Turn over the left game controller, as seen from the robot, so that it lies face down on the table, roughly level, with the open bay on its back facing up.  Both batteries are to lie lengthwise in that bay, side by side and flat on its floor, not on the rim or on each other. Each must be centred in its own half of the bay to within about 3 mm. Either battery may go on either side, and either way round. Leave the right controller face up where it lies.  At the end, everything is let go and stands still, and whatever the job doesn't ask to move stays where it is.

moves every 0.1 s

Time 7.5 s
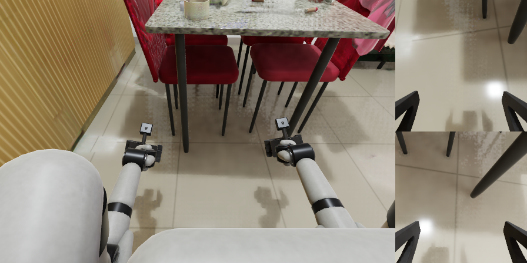C545 R585660386515566574597476502089e576607268 L446665381488569572598520497089e455608266

R500492497 L500492498 B500500498
R501485494 L500485495
R502469488 L500466492
R503460481 L499458486
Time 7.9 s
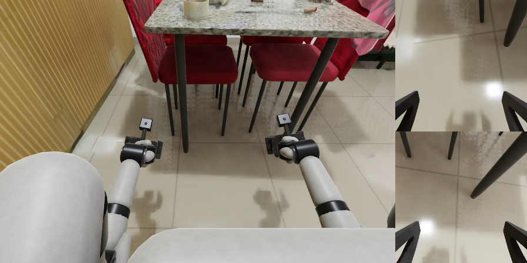C545 R584651383513566574597477503089e577608265 L447656380489569572598519496089e454609263

R505450478 L498448483
R507448476e505504483 L497445482
R505448475e504502487 L498445481
R503448476 L499445482e495499496
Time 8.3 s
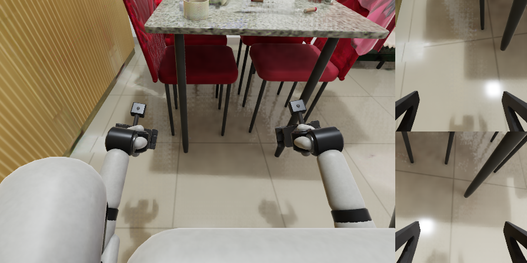C545 R585629374514565574597476502089e580609259 L446633373489569572598519497089e450608259

R501446481499499499500 L500444484e494497502
R501444485 L503443486500502500500
R499441491499497499500 L503441491499504500500
R499434498500496499500 L503436496500505501500
